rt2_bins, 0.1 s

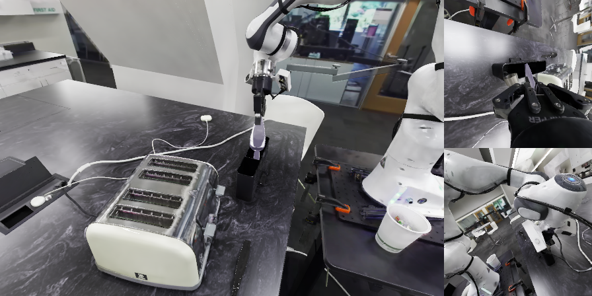R 452 -84 185, -10 64 -76, 15 77 62, 15. Camera 395 639 550, 21 -80 -56, -96 -28 4

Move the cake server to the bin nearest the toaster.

0 128 128 128 128 128 128 213
